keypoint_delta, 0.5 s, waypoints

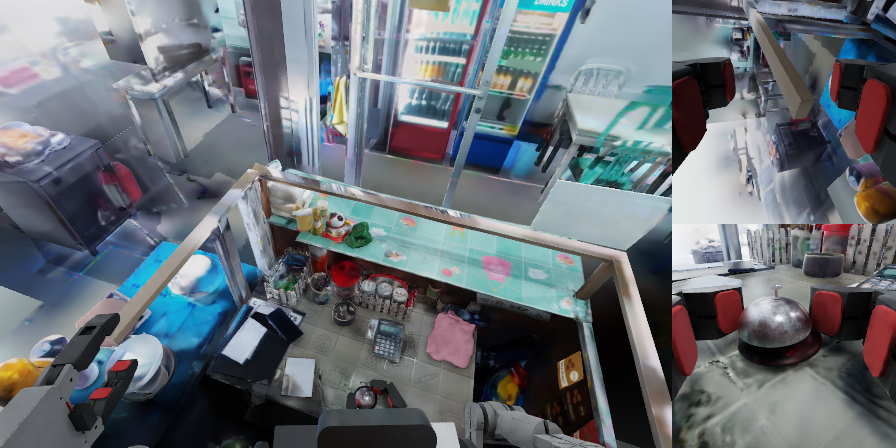R 103 1213 409, -51 16 85, 86 2 51, 33. L -462 702 325, -5 36 93, 1 93 -36, 106. Camera 1241, 1 71 70, 100 -1 0

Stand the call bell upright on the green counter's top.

R500486509509499506493499496 L500500500500500500500500500
